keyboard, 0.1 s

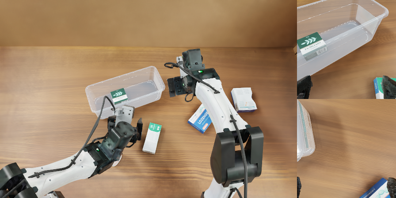R 145 760 457, -6 90 44, 98 -3 19, 92. L -61 781 329, 22 51 83, 97 -4 -23, 78. Camera 903, 1 88 47, 100 -1 0

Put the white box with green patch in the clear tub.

R> d15 f2 s2 e1 L> d9 f6 s11 k1 e1 j1 x1
